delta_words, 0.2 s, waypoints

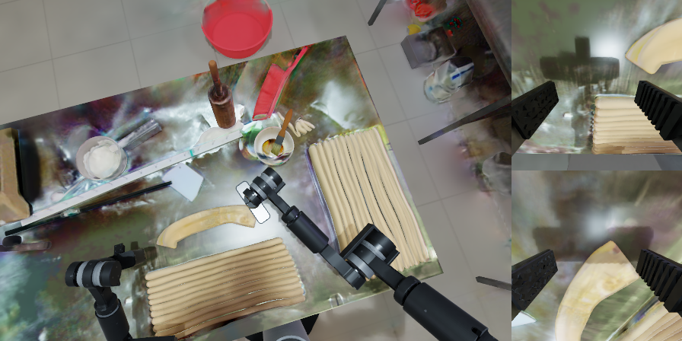R -8 1003 67, 0 100 -1, 57 -1 -82, 80. L -419 944 -119, 0 100 -1, 96 1 29, 80. Camera 1051, 0 98 19, 100 0 0

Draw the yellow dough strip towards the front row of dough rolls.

R right 1 away 1 tipaway 0 L right 7 down 9 away 10 ccw 13
